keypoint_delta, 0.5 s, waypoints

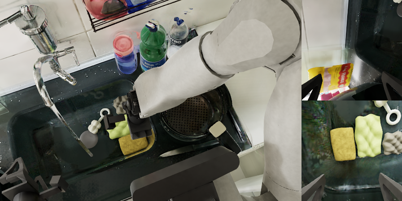R -53 967 244, -13 99 -7, -26 3 96, 82. L -335 823 76, -25 54 80, 29 84 -47, 89. Camera 1125, 0 95 32, 100 0 0

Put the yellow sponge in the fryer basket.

R462604464505490477482504478 L499500500502500500502500500
